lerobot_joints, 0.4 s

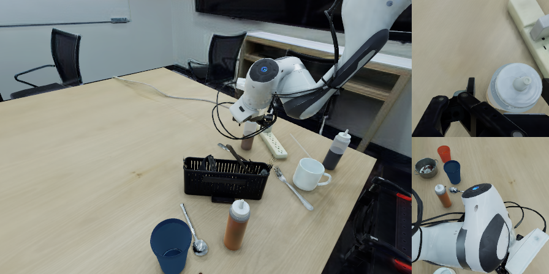R joints 1 39 -1 -109 -65 146 -59, 653 -76 110, 24 -52 -82, -91 -42 -1, 80. Camera 367 607 546, 48 -66 -58, -78 -62 5
{"j1.pos": 0.5, "j2.pos": 38.9, "j3.pos": -0.9, "j4.pos": -109.1, "j5.pos": -64.9, "j6.pos": 145.8, "j7.pos": -59.5, "grip.pos": 90}

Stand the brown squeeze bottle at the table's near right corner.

{"j1.pos": 0.5, "j2.pos": 38.5, "j3.pos": -0.9, "j4.pos": -109.8, "j5.pos": -65.0, "j6.pos": 146.0, "j7.pos": -59.4, "grip.pos": 46}
